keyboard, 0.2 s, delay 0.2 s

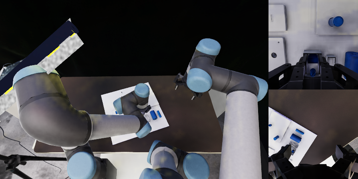R 251 625 414, -3 100 -1, 76 1 -66, 85. L 32 885 416, 0 100 0, 95 0 31, 19. Camera 934, -1 82 57, 100 1 0

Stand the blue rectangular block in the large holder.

L> x16
